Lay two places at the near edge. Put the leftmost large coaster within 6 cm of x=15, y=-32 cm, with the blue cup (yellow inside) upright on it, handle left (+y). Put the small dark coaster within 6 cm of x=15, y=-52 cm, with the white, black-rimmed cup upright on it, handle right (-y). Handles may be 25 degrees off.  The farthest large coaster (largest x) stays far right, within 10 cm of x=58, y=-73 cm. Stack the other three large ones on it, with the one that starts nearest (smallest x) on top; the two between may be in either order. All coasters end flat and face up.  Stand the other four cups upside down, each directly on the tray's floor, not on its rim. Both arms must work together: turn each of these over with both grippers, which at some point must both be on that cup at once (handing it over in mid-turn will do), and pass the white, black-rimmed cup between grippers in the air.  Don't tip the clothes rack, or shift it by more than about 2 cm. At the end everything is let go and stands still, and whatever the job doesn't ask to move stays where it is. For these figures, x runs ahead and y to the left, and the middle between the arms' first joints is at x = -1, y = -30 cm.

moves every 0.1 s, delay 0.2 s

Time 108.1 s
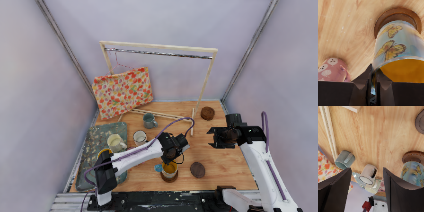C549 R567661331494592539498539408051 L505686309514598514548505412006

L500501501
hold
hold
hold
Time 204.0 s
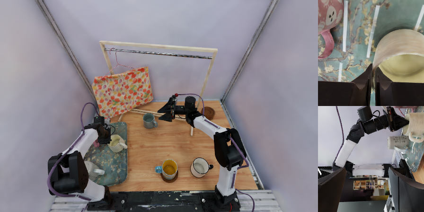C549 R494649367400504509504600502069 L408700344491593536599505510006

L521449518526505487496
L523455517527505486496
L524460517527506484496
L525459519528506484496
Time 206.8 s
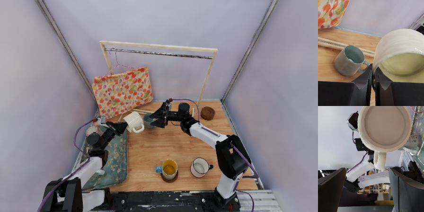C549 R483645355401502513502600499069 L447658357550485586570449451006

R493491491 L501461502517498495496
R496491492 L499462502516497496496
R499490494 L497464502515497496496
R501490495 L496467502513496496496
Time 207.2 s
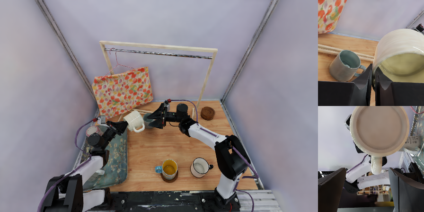C549 R480645354401502514502600499069 L448656358551480584568450447006

R501490494 L496468502512496496496
R501490494 L496469502512496497496
R501490494 L496471502512496497496
R501490495 L496474502510497498496
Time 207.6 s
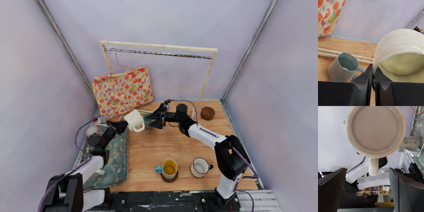C549 R480645353401502514502600499069 L449655358551477583567450445006

R500493497 L497478502509497499496
R500498499 L498484502506498499496
R499502500 L499487502504499500496
R500503501 L499491501
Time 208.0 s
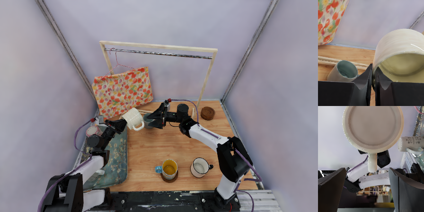C549 R480642352401500514500600501069 L448650358548471583568452444006

R500503501 L500494501
R500503501 L500498500
R500502501
R500502501
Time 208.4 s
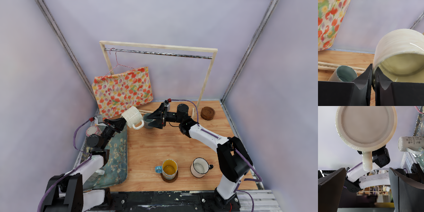C549 R480642352401500514500600501069 L448648359547468582568454443006

R500502501
R500502501
R500502501
R490502497500502500500
R481502493501505499500
R472502491502506499500
R471500491503506499500
R476498496504507499500
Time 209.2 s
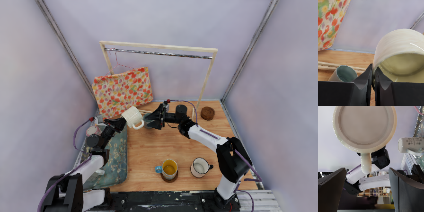C549 R477643350401500516500600500069 L448648359547469582568454443006

R484498501504507499500
R487498504504506499500
R488498504504504499500
R488497504503503499500
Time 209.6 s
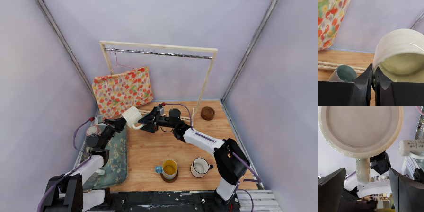C549 R469643347402501519501600501069 L448648359547469582568454443006

R487497503503502499500
R487496504503501499500
R487496505504501500500
R486498506504501500500
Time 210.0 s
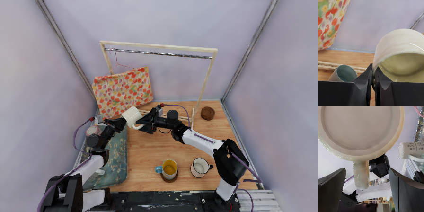C549 R467643346402502521502600500069 L448648359547469582568454443006

R489500506503501499500
R491500506503500499500
R494498506503500500500
R495498506504500500500
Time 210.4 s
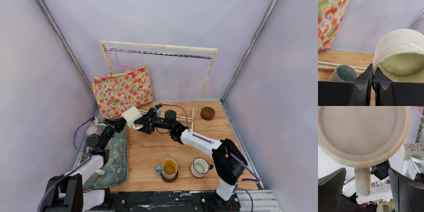C549 R465643346402502522502600501069 L448648358548469582568454443006

R495499506503500500500
R495499506503500500500
R496499505503500500500
R498499502
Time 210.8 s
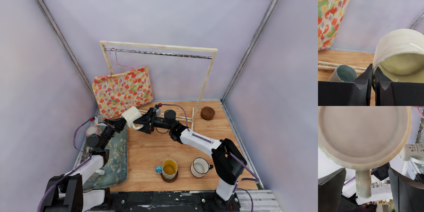C549 R464643346402502522502600501069 L448648358548469582568454443006

hold
hold
hold
hold
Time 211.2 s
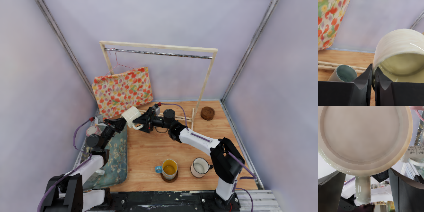C549 R463643347402501522502600503069 L448648358548469582568454443006

hold
hold
R500499500500500500460
R500500500500500500460
R500500500500500500460
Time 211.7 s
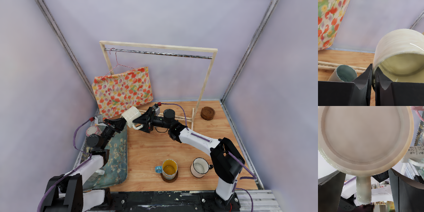C549 R463643347402501522502600504063 L448648358548469582568454443006

R500500500500501500468
R500500501500501500473
R501500502500501500485
R501500502500501500485
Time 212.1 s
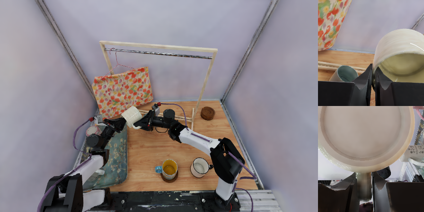C549 R463643347402501521502600504015 L447648359547469583569454444006

R501500502500501500485
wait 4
L500500500500500500540
L500500500500500500540
L500501500500500500540
R500493497503499502490 L500511502496500500514
R501488495504498503490 L500517503494500500510
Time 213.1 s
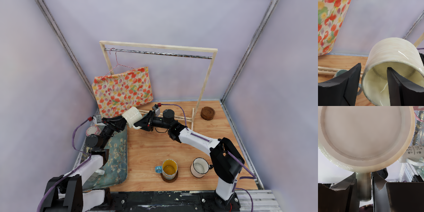C549 R463645348403504523505600501015 L447644358547465581569457442045

R501488495504498503490 L500517503494500500500
R501489495504498503490 L500517503494500500500
R501489495504498503490 L500516503494500500500
R501489495504498503490 L500515503494500500500
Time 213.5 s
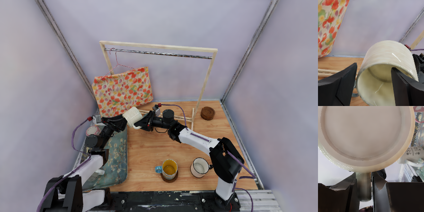C549 R463646348403505524505600500015 L448643358548464580568458441056

R501491496503498503490 L498512499495500500500
R501493496502498502490 L495509497496500500500
R501495497 L490504492
R501497498 L486497488
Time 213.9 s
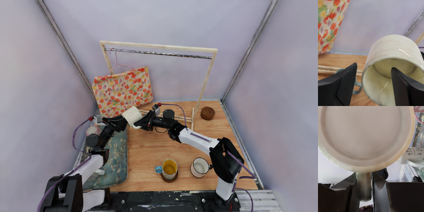C549 R463645348403503524503600502015 L448645359547466581568456442056

R499500498502500499490 L479490481498499501500
R497503497503499498490 L477484477497499502500
R492509495507498495490 L479482480493498503500
R488515493510497493490 L484485486489498504500
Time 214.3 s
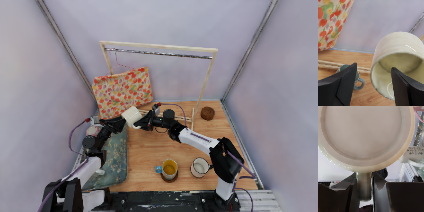C549 R463644347402501522502600504015 L443645356546469583569454445056

R481524489515495489490 L491486498484498505500
R476531488518494486490 L494483507482497506500
R472537488519493484490 L500484517481495507500
R467548483519491481490 L505483523482493508500
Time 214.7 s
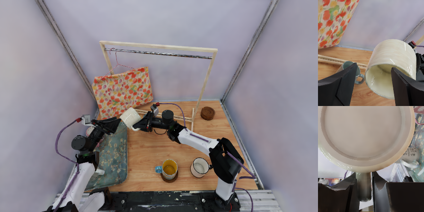C549 R461645346402502521506598517015 L438639351545477587571451450056

R462560474517487478490 L509484529483492508500
R465563467509485479490 L509488521488495506500
R469560461502484481490 L508489510495498504500
R470555451495480483490 L510485500502502502500
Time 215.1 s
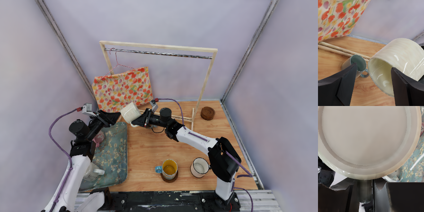C549 R459644352405502530515590540015 L437637359538499593578446468056

R471548448493479486490 L513475498507504502500
R472542449492479488490 L515468499511506501500
R465549446498478485490 L520461509507504503500
R467547446498478486490 L520460509508505502500
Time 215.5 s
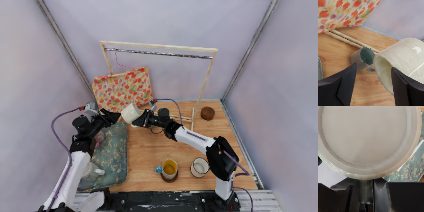C549 R458649354406507533522587544015 L435643360533511594580444479056

R469546445496478486490 L521460507509507501500
R470547438492475487490 L522462500511509499500
R470547436490474487490 L523462498513510498500
R471545436489475488490 L524459498514511498500
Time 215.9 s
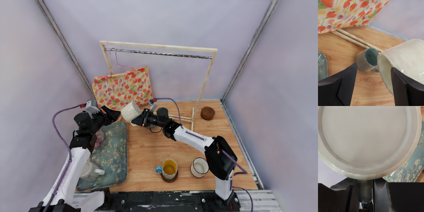C549 R457649356407508537526583549015 L434643363527518594583446486055

R471543437489475489490 L525456499515511498500
R471542436489475489490 L525455499515511498500
R472542437489475489490 L525455499516512498500
R472542437489475489490 L525455499516512498500
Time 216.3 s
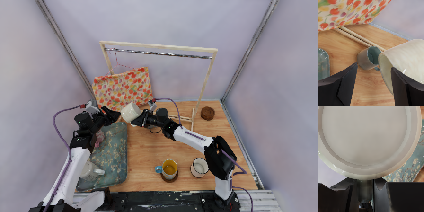C549 R457650356407509536527582550015 L433644363526520594583446488055

R472542437489475489490 L525455499516512497500
R472542437489475489490 L525455499516512497500
R472542437489475489490 L525455499516512497500
R472542437489475489490 L526455499516512497500
R500500500500500500490 L500500500500500500500
hold
R498501497
R497502495 L502498500
R497502495 L502498500
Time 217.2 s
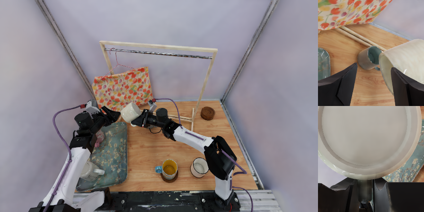C549 R457650356407509536527582550015 L433644363526521594584446489055

R497502495 L502498500
R497502495 L502498500
R497502495 L502498500
R497502496 L502498500
R497502496 L502498500
R497502496 L502498500
R497502496 L502498500
R498502496 L502498500
R498502496 L499497499
R498502496 L497496498
R498502497 L492493496
R498502497 L487490494
R499502498 L484485494500501500500
R501502501 L483479496499501501500
R504502505 L487476503497501503500
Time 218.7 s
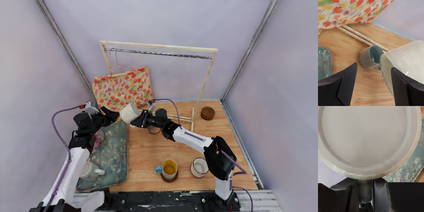C549 R455650354407508535526582551015 L431645362526522594583446490055

R506503507 L490477510495500504500
R504506509500503498490 L493489520489498505500
R504508513503505496490 L495505525482496506500
R499513510505504494490 L499514531478494508500
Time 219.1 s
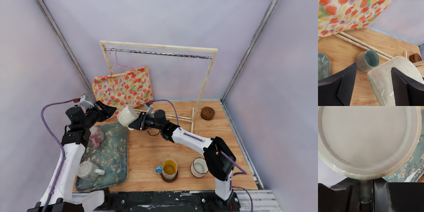C549 R454651350405509529523582552015 L430634364528520594583446486056

R496517507508502492490 L499516533476492510500
R494514506508502492490 L495518525478491510500
R488517501512500489490 L487519511483491508500
R484518498515498487490 L480522497487491507500
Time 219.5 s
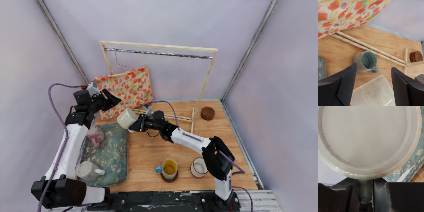C549 R453656349405514527527580554015 L436630377530533589584447491056

R487509503515500490490 L477519491490491506500
R485510503516499489490 L478513494494492506500
R484512503518499488490 L479509495495493505500
R488505510516501491490 L480508496496494505500
